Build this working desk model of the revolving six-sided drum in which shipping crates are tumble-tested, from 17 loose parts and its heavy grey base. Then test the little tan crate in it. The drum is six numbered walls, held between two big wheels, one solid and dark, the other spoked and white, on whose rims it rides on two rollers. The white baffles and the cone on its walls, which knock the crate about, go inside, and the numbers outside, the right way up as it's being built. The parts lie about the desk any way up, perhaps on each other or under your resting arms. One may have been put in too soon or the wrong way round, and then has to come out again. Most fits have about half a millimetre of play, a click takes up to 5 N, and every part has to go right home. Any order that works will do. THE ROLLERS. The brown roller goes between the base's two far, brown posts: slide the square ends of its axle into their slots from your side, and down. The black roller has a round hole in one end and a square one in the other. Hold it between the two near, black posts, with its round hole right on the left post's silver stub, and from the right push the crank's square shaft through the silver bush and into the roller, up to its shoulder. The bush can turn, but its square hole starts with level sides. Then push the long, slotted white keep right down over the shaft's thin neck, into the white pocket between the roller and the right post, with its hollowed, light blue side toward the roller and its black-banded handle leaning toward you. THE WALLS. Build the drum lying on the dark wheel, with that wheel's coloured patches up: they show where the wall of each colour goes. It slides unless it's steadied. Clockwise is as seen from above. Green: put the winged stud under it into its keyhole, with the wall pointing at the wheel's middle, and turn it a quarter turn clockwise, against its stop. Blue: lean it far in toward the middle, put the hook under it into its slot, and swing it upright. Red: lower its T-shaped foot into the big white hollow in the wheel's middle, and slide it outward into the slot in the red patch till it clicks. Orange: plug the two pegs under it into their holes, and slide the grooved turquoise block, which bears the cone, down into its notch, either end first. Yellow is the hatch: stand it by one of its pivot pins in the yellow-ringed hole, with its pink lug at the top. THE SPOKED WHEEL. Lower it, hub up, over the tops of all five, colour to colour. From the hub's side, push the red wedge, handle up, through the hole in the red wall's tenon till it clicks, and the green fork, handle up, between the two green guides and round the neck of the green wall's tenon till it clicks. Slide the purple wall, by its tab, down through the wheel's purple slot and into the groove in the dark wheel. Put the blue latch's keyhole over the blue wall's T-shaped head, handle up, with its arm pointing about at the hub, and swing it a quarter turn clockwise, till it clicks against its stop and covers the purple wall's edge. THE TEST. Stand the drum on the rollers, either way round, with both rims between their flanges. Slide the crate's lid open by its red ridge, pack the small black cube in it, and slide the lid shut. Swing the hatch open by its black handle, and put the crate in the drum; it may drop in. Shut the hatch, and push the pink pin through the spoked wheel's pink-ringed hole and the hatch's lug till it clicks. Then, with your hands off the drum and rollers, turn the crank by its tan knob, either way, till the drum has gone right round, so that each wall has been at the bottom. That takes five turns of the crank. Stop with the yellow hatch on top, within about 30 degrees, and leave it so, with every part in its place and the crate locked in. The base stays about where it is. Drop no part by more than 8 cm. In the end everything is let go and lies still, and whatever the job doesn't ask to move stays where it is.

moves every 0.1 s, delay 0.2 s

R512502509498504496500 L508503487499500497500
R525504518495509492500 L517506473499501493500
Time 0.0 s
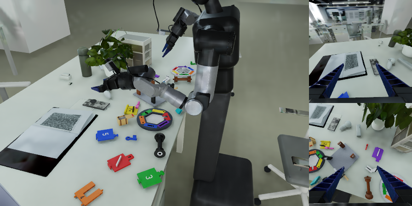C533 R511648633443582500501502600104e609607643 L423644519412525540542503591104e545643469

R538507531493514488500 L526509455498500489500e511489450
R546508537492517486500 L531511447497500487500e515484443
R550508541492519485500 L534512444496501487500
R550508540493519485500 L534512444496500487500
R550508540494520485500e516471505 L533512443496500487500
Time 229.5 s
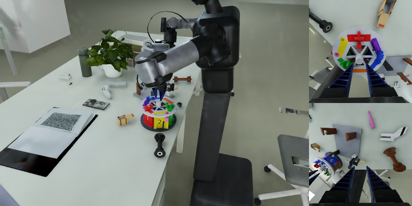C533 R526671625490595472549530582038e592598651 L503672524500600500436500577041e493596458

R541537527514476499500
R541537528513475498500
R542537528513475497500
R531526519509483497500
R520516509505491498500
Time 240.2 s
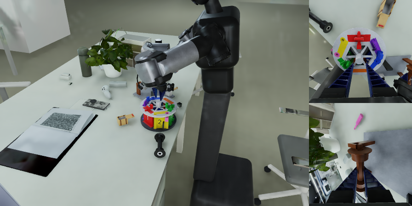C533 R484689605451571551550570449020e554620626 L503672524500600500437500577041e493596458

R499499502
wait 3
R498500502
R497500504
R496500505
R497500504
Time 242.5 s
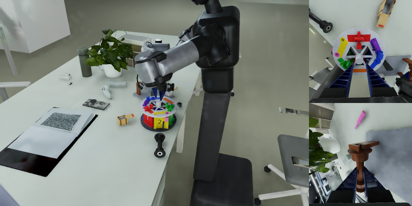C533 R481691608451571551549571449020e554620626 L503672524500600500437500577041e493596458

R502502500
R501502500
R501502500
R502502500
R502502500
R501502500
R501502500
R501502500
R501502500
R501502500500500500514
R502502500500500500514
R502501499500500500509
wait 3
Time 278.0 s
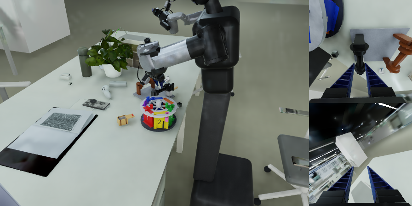C533 R501598727465489593577554535045e591587654 L506683578520597517432501573035e495603500

R528548507479512491500e497506499
R525551499478510491500e496506499
R522549492478509491500e496505499
R519549485478507491500e495505499
R516546479477504491500e497505499
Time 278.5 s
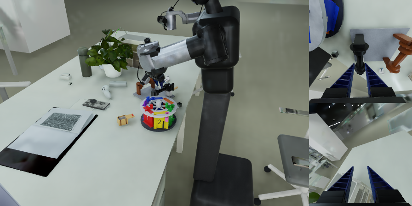C533 R515624729487531594590544498045e590590653 L506683578520597517432501573035e495603500

R514543474477502491500e497505499
R511540469478501493500e497505499
R508537465478500493500e497505499
R506533463478498493500e496504499
R504528461478497494500e497504499
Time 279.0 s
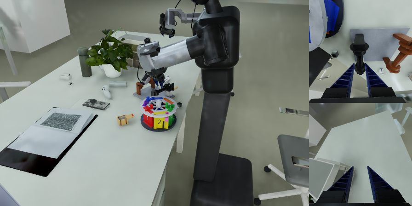C533 R523647714499567574595523480045e588592653 L506683578520597517432501573035e495603500

R503524460479496495500e497504499
R500520460480495496500e498504499
R499516460481494497500e498504499
R499512460482494498500e498504499
R499509462483494498500e498503499
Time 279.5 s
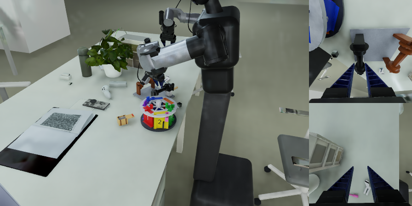C533 R524659693502590544598506483045e586594652 L506683578520597517432501573035e495603500

R498507464484494499500e498503499
R497504467485494500500e498503499
R497502469487494500500e498503499
R498500472488494500500e498502499
R497499475489494500500e498502499
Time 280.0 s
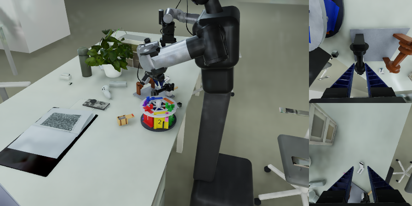C533 R524662675501598517600500494045e585595652 L506683578520597517432501573035e495603500

R497498480491496501500e498502499
R498498483493496501500e499502499
R499498486494497501500e500501500
R499499489496498500500e499501500
R499499494498499500500e499500500
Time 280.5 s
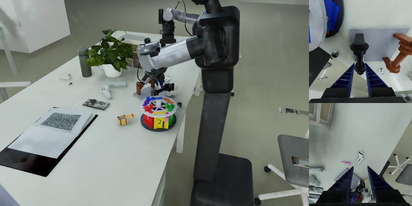C533 R523662665500600502600500502045e584596652 L506683578520597517432501573035e495603500

R499500497e500500500
hold
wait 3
R500515500
R500529500
R502547498
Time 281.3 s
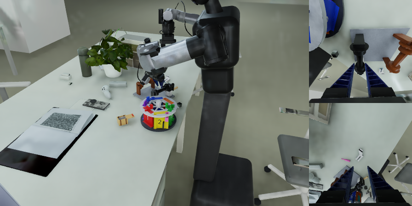C533 R523663664499600501600501503045e584598651 L506683578520597517432501573035e495603500

R501556499e498516493
R503561498e495518491
R503560500
R501543499
R501525499
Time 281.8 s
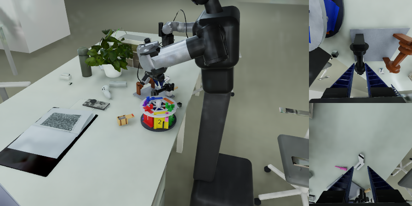C533 R523691663500600501600500504045e583605648 L506683578520597517432501573035e495603500

R499509501
R500503500
hold
hold
R499506500
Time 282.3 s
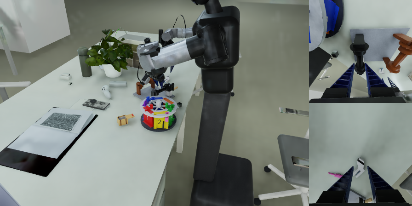C533 R524697663500600500600500503045e580610645 L506683578520597517432501573035e495603500

R498512500
R499515499
R499514499
R500508499
R500507499
R500509500
